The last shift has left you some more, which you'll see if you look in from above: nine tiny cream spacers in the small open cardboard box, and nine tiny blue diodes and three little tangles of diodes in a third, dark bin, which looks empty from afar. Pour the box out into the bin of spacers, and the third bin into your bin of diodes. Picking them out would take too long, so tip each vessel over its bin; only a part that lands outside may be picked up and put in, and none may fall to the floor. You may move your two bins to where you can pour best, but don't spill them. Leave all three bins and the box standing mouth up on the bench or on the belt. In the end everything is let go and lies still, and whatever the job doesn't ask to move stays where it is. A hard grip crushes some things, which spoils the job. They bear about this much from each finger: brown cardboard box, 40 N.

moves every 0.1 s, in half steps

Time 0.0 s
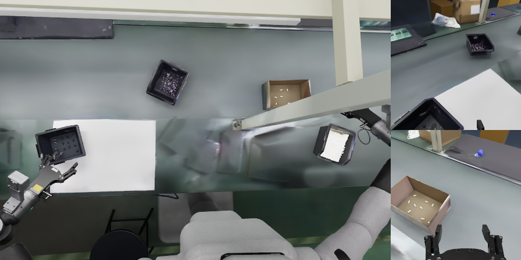C584 R667717294460556572587498550070e650684178 L408719238542558569586498449070e429663128

R484510503496508499465
R469518506491514498465
R438532506485526497478
R424542509481538496495
R414540507483540497500
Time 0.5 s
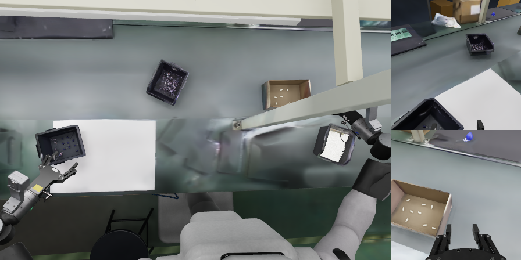C584 R657724296481567572597500526036e643692174 L408719238542558569586498449070e429663128

R418534508485542497500
R436522509489532498500e439548512
R451508510496520501500e456530515
R480502504498510500500
R488498502
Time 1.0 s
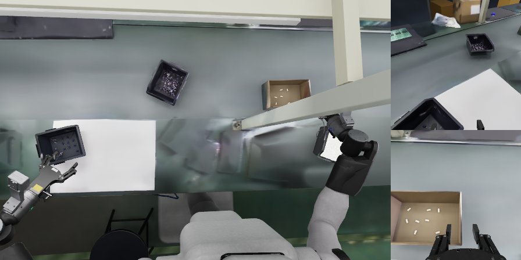C584 R646729297497572569600500504036e631702176 L408719238542558569586498449070e429663128

hold
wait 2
R500506510
R500516518
R498534531
R500546541
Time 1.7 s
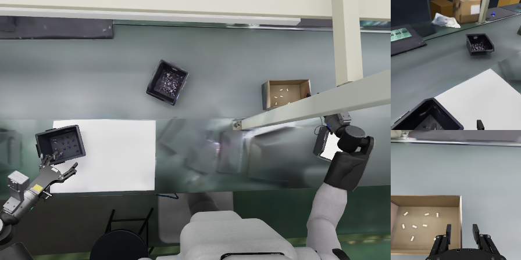C584 R646734302497572569600500504036e630702179 L408719238542558569586498449070e429663128

R499548543
R498542541
R498530529
R498520521
R500510510
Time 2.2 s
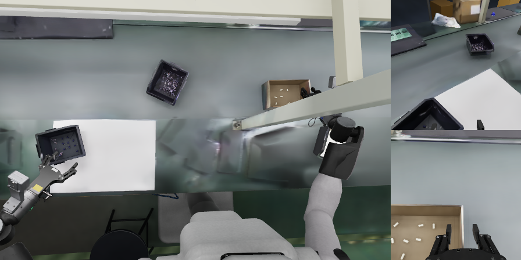C584 R645741309497572569600500504036e628703186 L408719238542558569586498449070e429663128

R500504502
hold
hold
R500502500500500500463
R500502500500500500463
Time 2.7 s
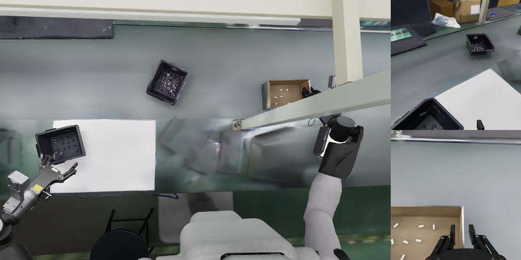C584 R645742309497572569600500504013e628702186 L408719238542558569586498449070e429663128

R500502500500500500477
hold
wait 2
R502480500
R504460499
R518418496502494498497
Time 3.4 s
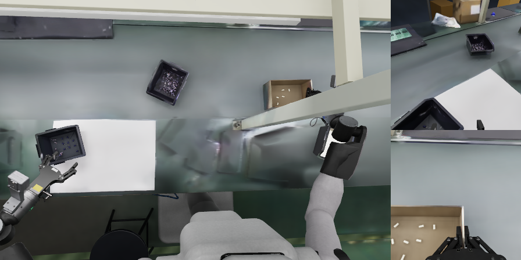C584 R646737308496573568600500505003e631700186 L408719238542558569586498449070e429663128

R529388494502490498497
R554380487498480488497
R565388481492470481497
R578406472488470472497
R582418469487470466497
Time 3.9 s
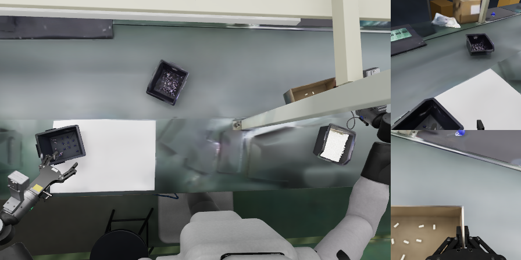C584 R659712303491578562595488528003e651680185 L408719238542558569586498449070e429663128

R583430465487468464497
R589432464488470462497
R592440461492470461497
R592444459494470462497
R591458455495472464497
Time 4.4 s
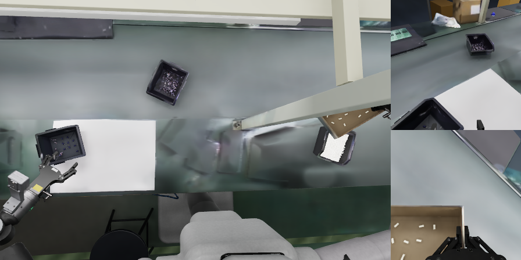C584 R678698295500583556576464554003e662657181 L408719238542558569586498449070e429663128

R587466454495472466497e512444469
R582478451495472466497e504488471
R582486451497472464497
R569496456502474471497
R559498459505476474497
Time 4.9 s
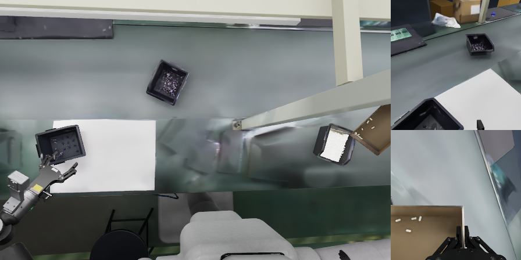C584 R701691283513581557540443572003e662657174 L408719238542558569586498449070e429663128

R541502469505482483497
R526502478504488489497e498504478
R512500489503494493497e501494484
R503504495
hold
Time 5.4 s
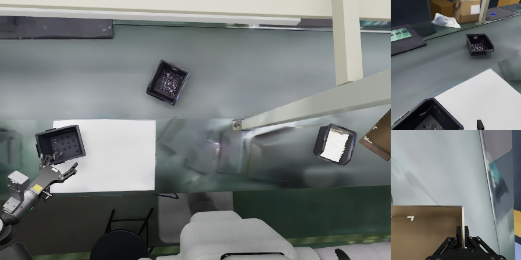C584 R707691279515578560530438573003e662660170 L408719238542558569586498449070e429663128

hold
R498496500
R498496500
hold
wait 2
R490496500501500494497
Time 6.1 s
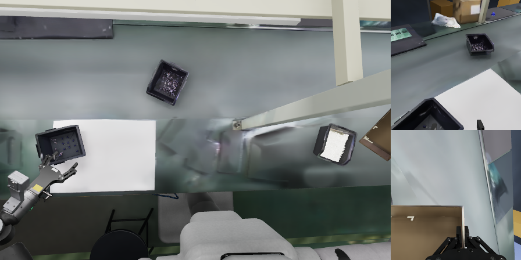C584 R706691279516578560529438573003e661661169 L408719238542558569586498449070e429663128

R480494500503498485497
R457492499509492474497
R442492497513490465497
R430498496513490463497e475540438
R427502492512490461497e475528436
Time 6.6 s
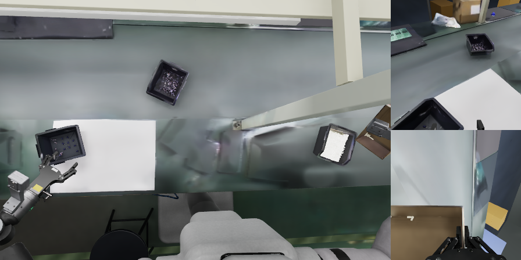C584 R695688279534564569505426567003e656670159 L408719238542558569586498449070e429663128

R430512486512490461497
R429518484513490463497
R431522479513490463497
R430522477515488464497
R436516464518490470497
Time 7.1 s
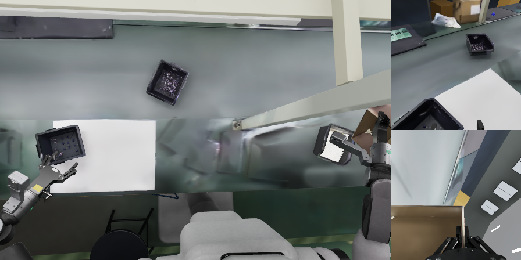C584 R679689275547537580471421554003e646677142 L408719238542558569586498449070e429663128

R440508455523490473497
R453506448528490478497
R462510442527490484497
R474512440526490489497
R478512443527490491497
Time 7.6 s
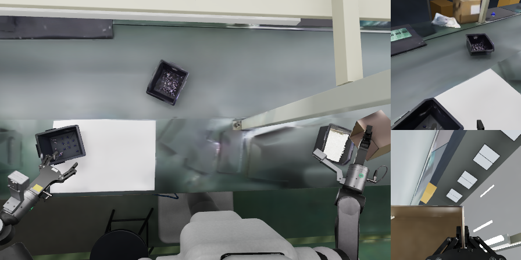C584 R667687263541504591451417526003e629678123 L408719238542558569586498449070e429663128

R484516442527490491497
R487520444524488489497
R489524445524488489497
R489524445524488489497
R491526447524486489497
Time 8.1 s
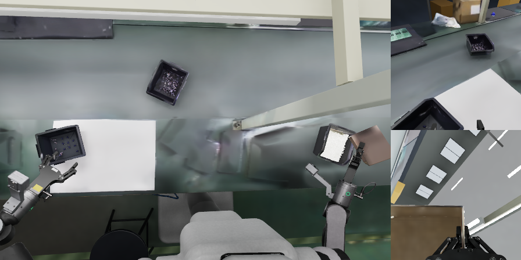C584 R663689251530479593441419501003e617678116 L408719238542558569586498449070e429663128

R493526446524486489497
R496530450525486491497
R497530454525484491497
R502526469517488493497
R503518483509494494497
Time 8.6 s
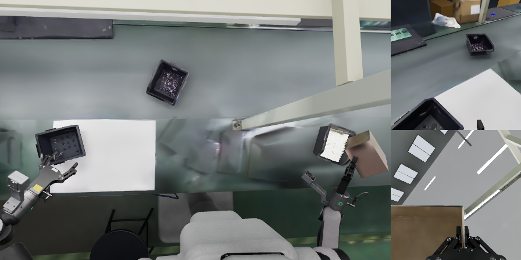C584 R661695238513457589435428475003e616684119 L408719238542558569586498449070e429663128

R500506492505496497497
hold
hold
hold
hold
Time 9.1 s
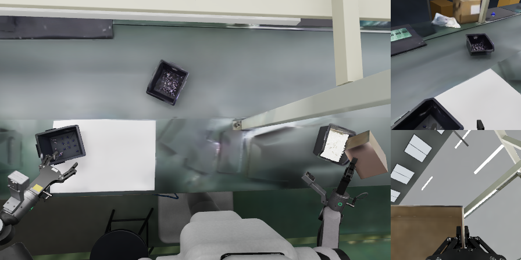C584 R661696237511455589434430473003e617684120 L408719238542558569586498449070e429663128

R499480515497492507497
R497462527492484512497
R492436551488474523497
R488426570487466535497
R481432586486470542497
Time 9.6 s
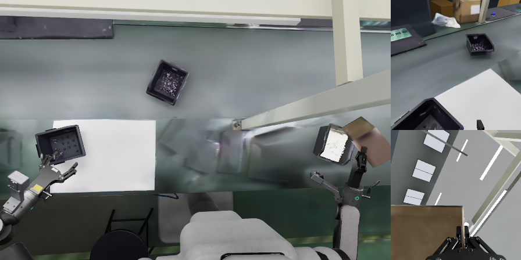C584 R660684250504465594460414469003e626678121 L408719238542558569586498449070e429663128

R480450592484478544497
R474470591485486548497
R475482591483494548497
R473498587481500549497
R474506583483504548497
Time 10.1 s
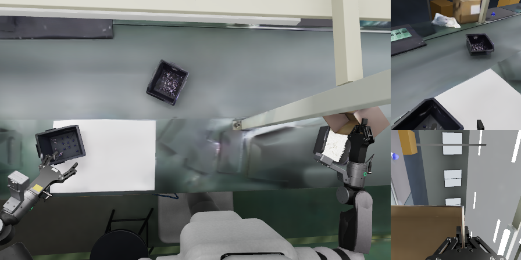C584 R657681271510482598501402482003e634679128 L408719238542558569586498449070e429663128

R475516577481506549497
R476520572479508549497
R475524568479510547497
R474526564479510545497
R475528560477510546497
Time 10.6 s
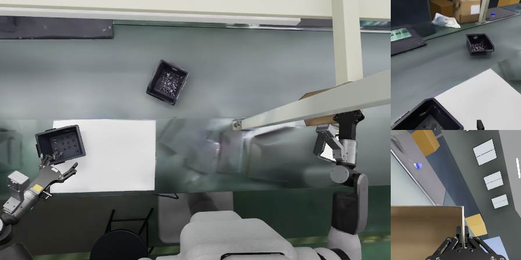C584 R653690288522512597544410501003e638688143 L408719238542558569586498449070e429663128

R479530559477510546497
R481532555477508546497
R484536552477508546497
R487538547475508546497
R487540546475508548497
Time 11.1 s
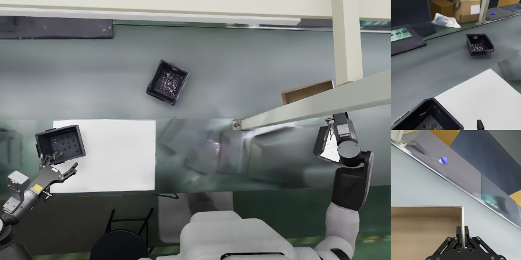C584 R648703300517546587579441515003e640695164 L408719238542558569586498449070e429663128

R490538543475506548497
R489542539475504548497
R493546538475504546497
R491554536475502548497
R493576536481500538497
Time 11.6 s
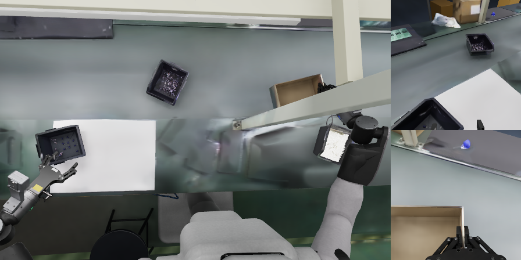C584 R645719310492570571597488522003e640694185 L408719238542558569586498449070e429663128

R493598536486498529497e490496549
R488602523489498518497e486504529
R495586515497500505497
R495562507
R494544499
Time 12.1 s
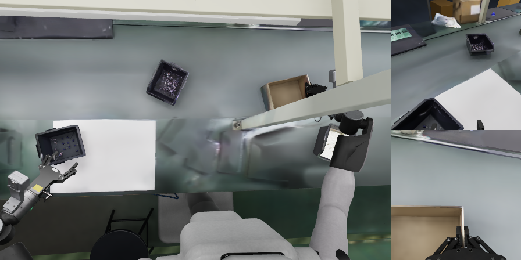C584 R643739314484572568597500523003e636695191 L408719238542558569586498449070e429663128

R498520498
R498508498
hold
hold
R500502500500500500533
R500502500500500500533
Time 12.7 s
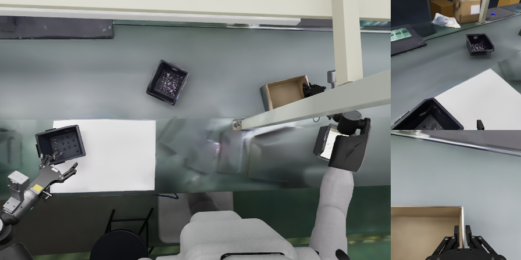C584 R643741314484572568597500523019e636696191 L408719238542558569586498449070e429663128

R500500500500500500525
R500500500500500500507
R501484494
R502466487
R504442481
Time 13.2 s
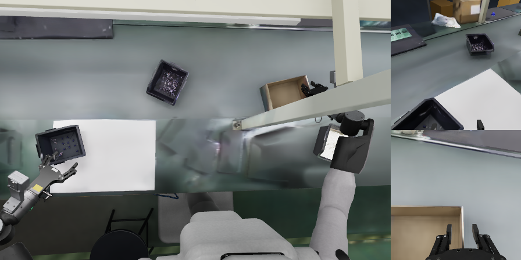C584 R643738313484572568597500523035e636695190 L408719238542558569586498449070e429663128

R505428476
R507440482
R505460487
R500484492
R499494496
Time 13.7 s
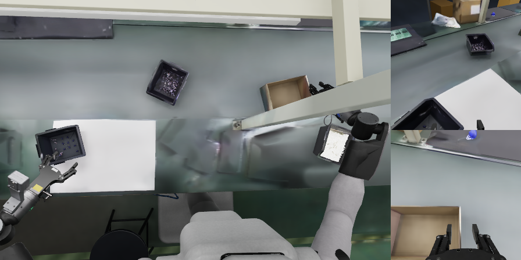C584 R645726310485572568597499523035e640693187 L408719238542558569586498449070e429663128

hold
hold
hold
L484506499498490498466
L469512498493478497466
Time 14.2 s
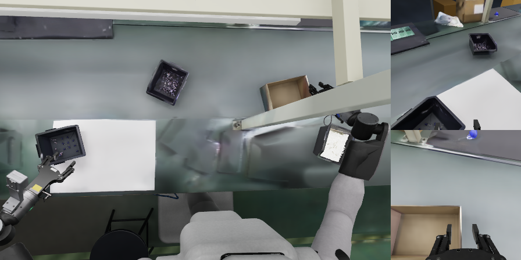C584 R644726309484572568597499523035e640693187 L406720238539559571589496454050e430664128

L444520497489460496478
L430524498487448496494
L428526496487444496500e516508487
L431524500487446495500e513516495
L436524499487450495500
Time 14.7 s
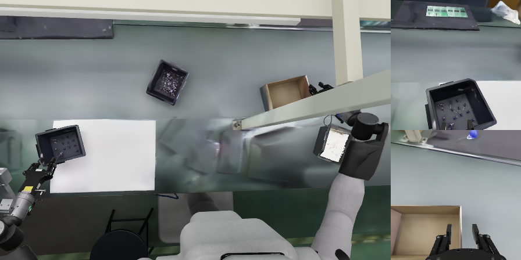C584 R644726309484572568597500523035e640693187 L386727237505568573599490502037e433667126

L442518504491450496500
L462512506495464497500
L479506506498478498500
L491502504500490498500
L501500504
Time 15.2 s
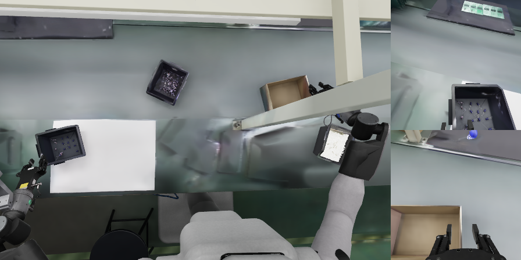C584 R644726309484572568597500523035e640693187 L378729237490571569596489526037e435673128

hold
hold
L500508508
L497516517
L492528530
L488538541
